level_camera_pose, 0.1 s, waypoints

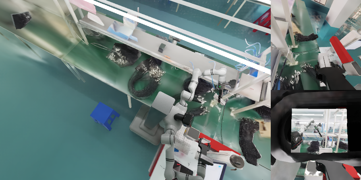R 605 1185 29, 45 31 84, 89 -3 -46, 60. L 867 1214 430, 26 79 -55, -64 -28 -71, 60. Camera 1696, 0 92 40, 100 0 0
R651796257545531584589497454060 L717804357526579445436472429060

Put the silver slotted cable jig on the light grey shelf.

R657794262547520586588497452019 L720800361533579449444473422018
